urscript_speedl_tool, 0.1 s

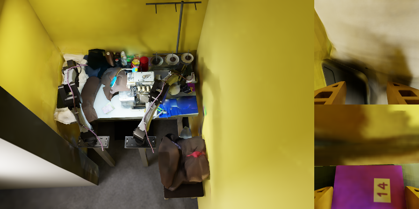R 244 1409 872, 69 73 -1, 1 -3 -100, 71. L -639 1339 822, -50 86 -3, 86 50 7, 38. Camera 1421, -1 89 45, 100 1 0

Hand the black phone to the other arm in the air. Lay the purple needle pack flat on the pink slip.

speedl(in_tool([-0.036, 0.168, -0.184, 0.35, -0.21, -0.43]), a=5) # right
rq_move(90) # right
speedl(in_tool([-0.015, -0.060, 0.037, 0.00, -0.03, -0.02]), a=5) # left
rq_move(152) # left
